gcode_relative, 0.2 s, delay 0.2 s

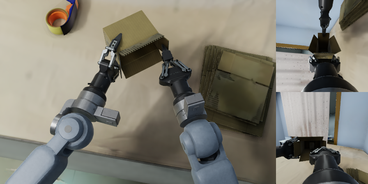R 601 56 234, 88 46 -13, 46 -89 -1, 0. L 595 175 226, 97 -22 -11, -12 -7 -99, 79. Camera 115 43 1167, 34 6 -94, 17 -98 0

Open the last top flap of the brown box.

T2 G91 G1 X-2.7 Y2.7 Z0.9 A0.0 B0.0 C0.0 S63.6
